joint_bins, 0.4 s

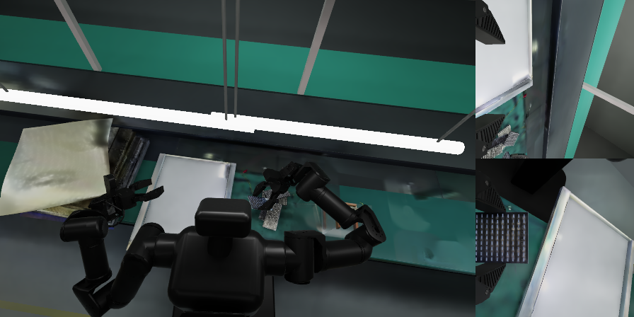R joints -26 -65 30 -131 -21 37 84, 289 -137 156, -31 53 -79, 93 34 -14, 67. L joints 27 26 65 -145 60 78 -49, 310 303 247, 64 -65 -41, -50 -76 42, 90. Camera -147 -40 1260, 52 0 -86, 5 -100 2

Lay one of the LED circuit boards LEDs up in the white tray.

125 141 123 143 107 149 130 132 128 135 112 141 154 121 148 212
